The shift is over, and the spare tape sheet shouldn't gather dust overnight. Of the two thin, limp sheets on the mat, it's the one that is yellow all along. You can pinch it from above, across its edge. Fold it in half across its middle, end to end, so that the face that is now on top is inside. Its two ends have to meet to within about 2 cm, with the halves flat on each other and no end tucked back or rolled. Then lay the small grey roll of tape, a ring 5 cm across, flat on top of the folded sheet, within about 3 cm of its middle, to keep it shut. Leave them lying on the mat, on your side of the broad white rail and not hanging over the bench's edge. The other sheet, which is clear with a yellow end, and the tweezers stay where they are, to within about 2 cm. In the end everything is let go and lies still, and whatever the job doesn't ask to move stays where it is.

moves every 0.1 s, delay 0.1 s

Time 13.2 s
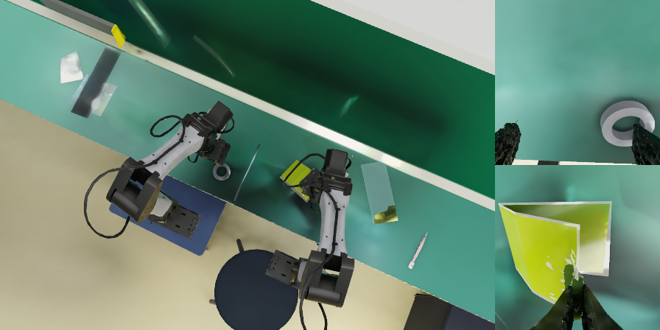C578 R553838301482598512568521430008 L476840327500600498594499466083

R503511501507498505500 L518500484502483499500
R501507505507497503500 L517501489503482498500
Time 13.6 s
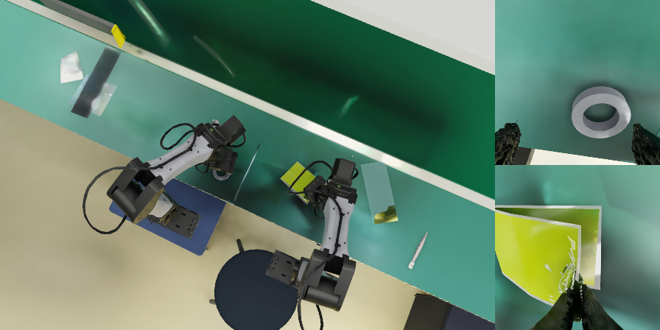C578 R554842300478596516568527431009 L480842320498600496598502479083

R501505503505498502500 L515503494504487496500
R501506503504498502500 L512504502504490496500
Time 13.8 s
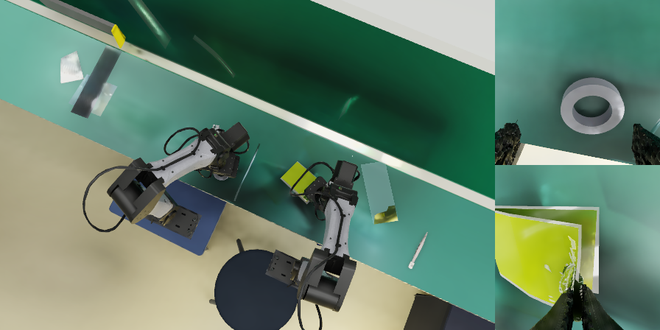C578 R554844300477596518567529432009 L482843317497600496599502485083

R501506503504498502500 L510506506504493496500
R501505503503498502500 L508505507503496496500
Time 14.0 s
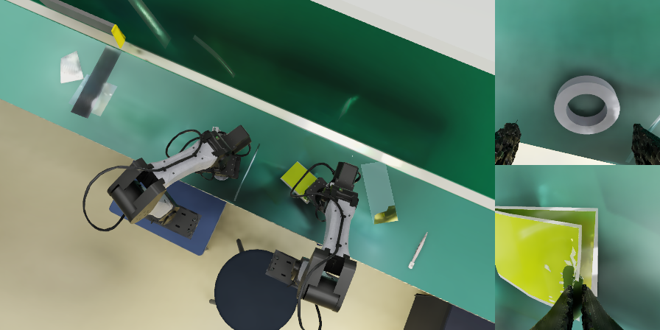C578 R554845300476595519567531433009 L482844317498600497599502489082

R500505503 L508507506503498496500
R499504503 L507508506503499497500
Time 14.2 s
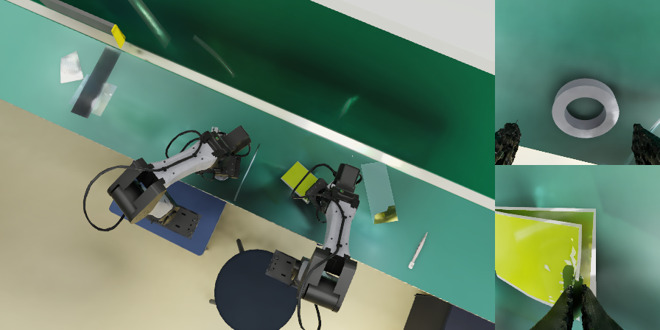C578 R555845300476595520567532433009 L483844318499600498599501490082

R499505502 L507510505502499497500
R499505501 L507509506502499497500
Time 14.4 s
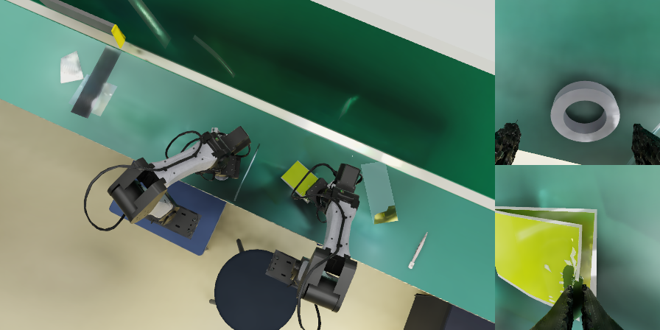C578 R555845300475595521568532434009 L482846317498600498599501490082

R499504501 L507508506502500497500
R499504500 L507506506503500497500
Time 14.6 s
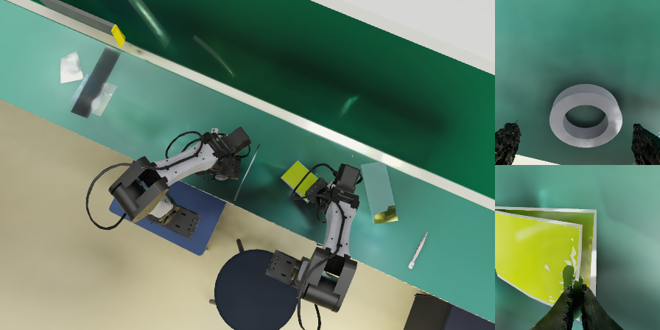C578 R555845300475595522568533434009 L482847317498600498600501490082

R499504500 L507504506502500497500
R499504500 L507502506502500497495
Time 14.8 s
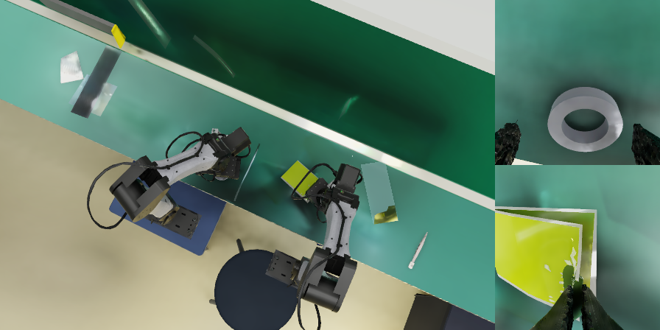C578 R555845301475594522568533434008 L483848317499600498600501490082

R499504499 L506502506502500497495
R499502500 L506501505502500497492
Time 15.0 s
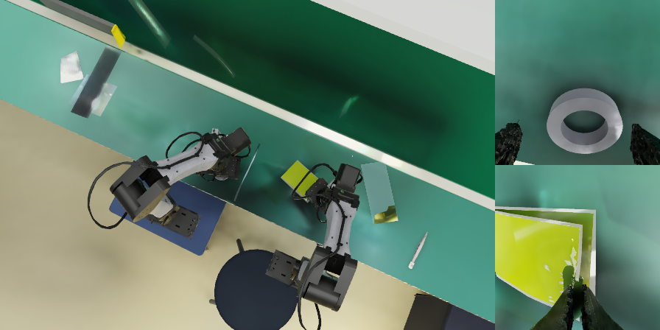C578 R555846300475594521568533434008 L483848318499600498600501490078

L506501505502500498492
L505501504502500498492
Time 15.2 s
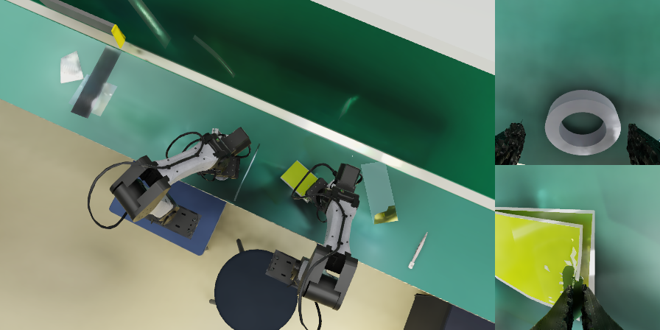C578 R555846300474594521568533434008 L483848318500600499600500490072

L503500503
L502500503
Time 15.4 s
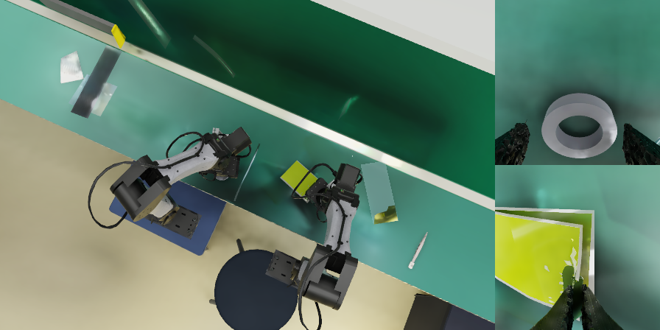C578 R555846300474594521568533434008 L484848319501600499600499490068

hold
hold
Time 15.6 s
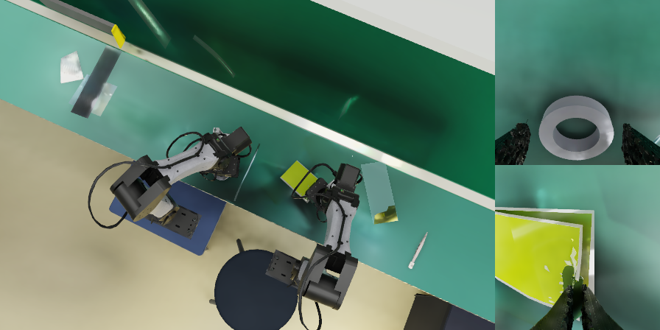C578 R555846300474594521568533434008 L484848319501600500600499490068

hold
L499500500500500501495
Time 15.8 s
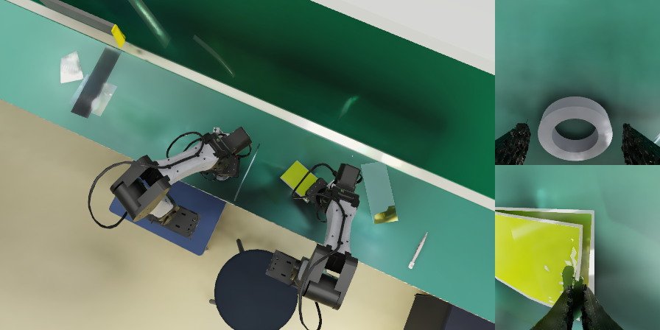C578 R555846300474594521568533434008 L484848319501600500600499490068

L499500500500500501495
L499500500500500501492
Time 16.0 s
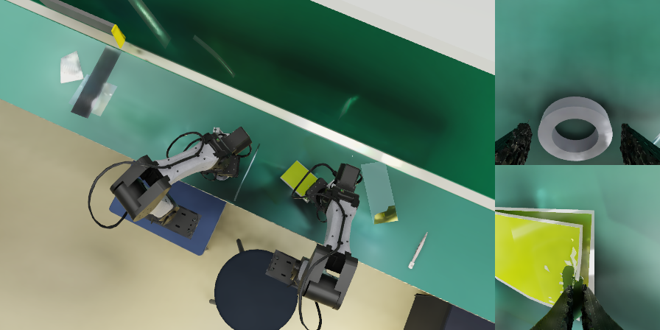C578 R555846300474594521568533434008 L484848319501600500600499490064

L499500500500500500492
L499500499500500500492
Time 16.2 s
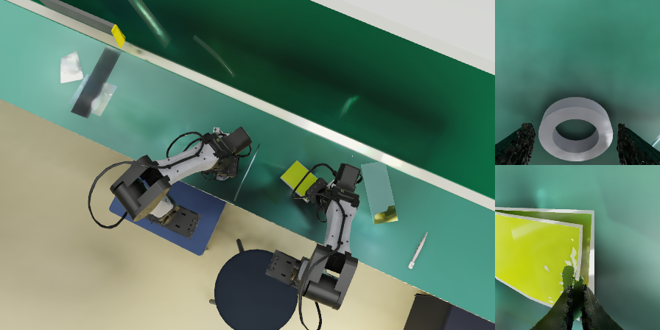C578 R555846300474594521568533434008 L484848319501600500600499490058

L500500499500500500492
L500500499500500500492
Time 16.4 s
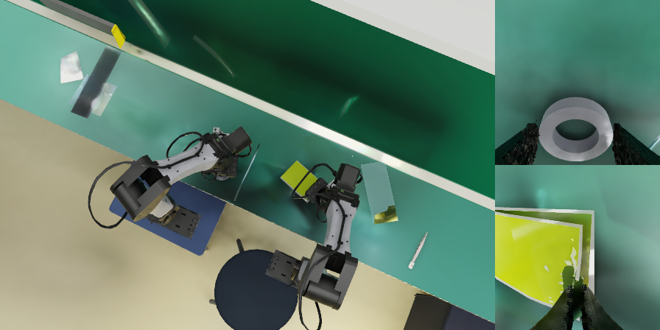C578 R555846300474594521568533434008 L484848319501600500600499490053

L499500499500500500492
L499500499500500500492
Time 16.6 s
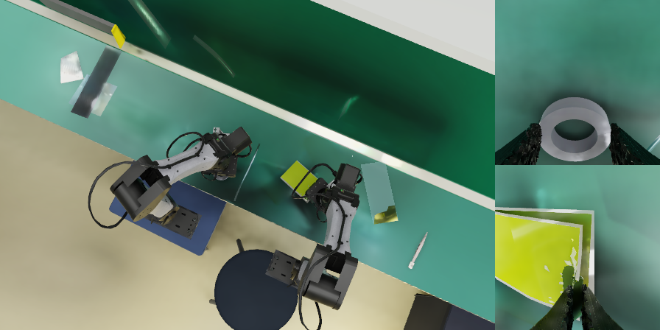C578 R555846300474594521568533434008 L484848319501600500600499490051

L499500499499500500495
L499500499499500500495
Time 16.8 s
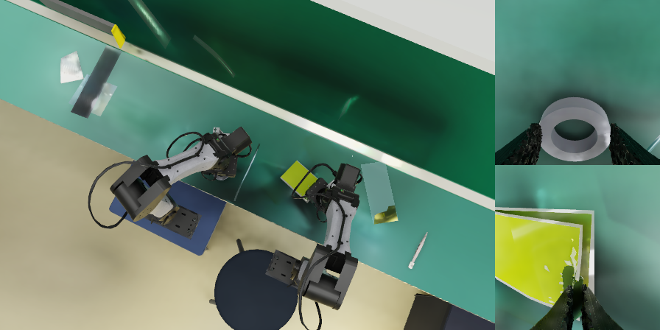C578 R555846300474594521568533434008 L484848319501600500600499490051

L500500499500500500506
L500500499
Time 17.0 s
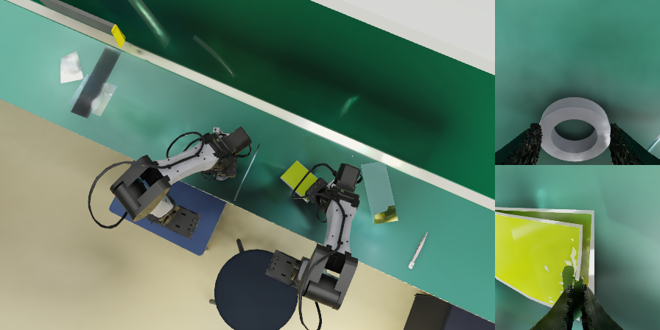C578 R555846300474594521568533434008 L484848319501600500600499490051

hold
hold
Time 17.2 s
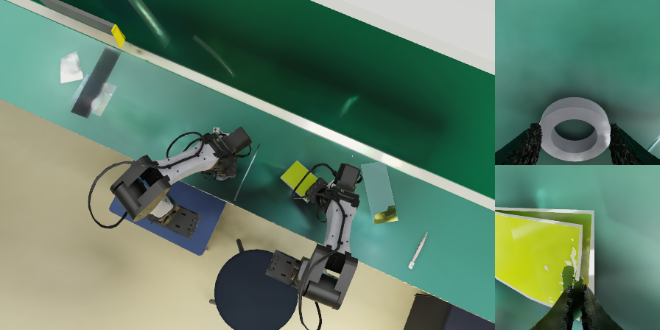C578 R555846300474594521568533434008 L484848319501600500600499490051

R500500500500501499514 L504490499500501500500
R500500500500501499512 L509481498500502500500
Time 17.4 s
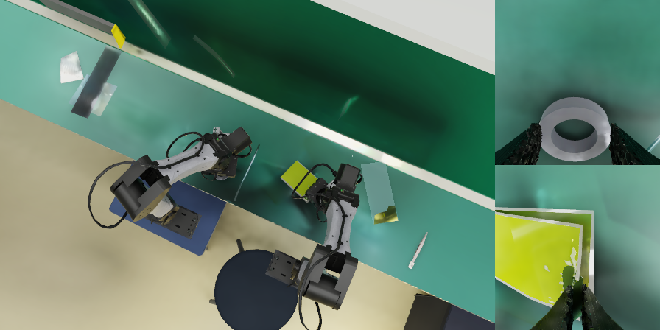C578 R555846300474594521568533434012 L484848319501600500600499490051

R503494499500501498510 L522474497500503500500
R505487498499500496500 L535468497500503499500
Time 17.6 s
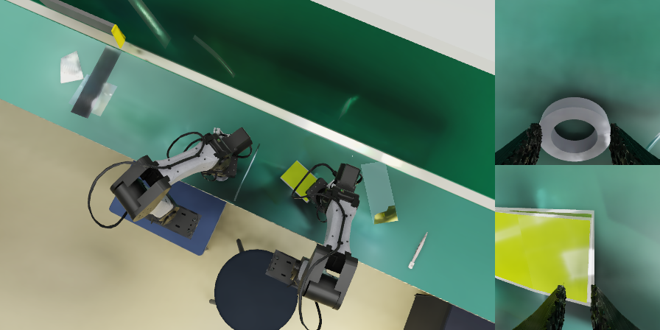C578 R555846300474594521568533434021 L485846318500600499599500488051

R506482498499500495500 L541469498500502499500
R515472496499500493508 L541477495499501501500
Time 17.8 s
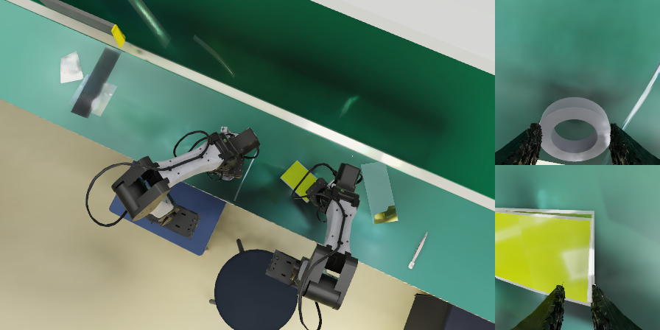C578 R555845301475595521568532434022 L493841318503600501599498484051

R522466491498499492508 L539483493498500502500
R526464486497498492500 L540485493498500502500
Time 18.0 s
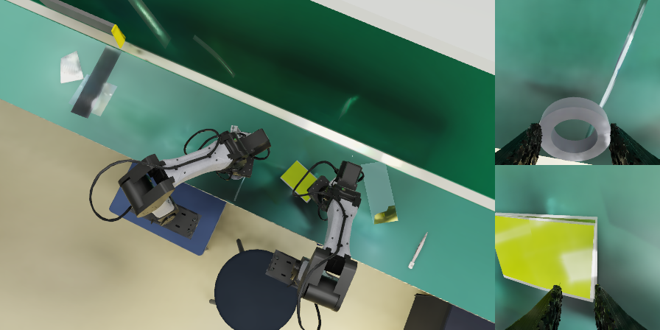C578 R557840302477595522569532434030 L499839317502600501598498483051

R532467481496498492511 L541487494499500501500
R533471476495497493511 L541489494
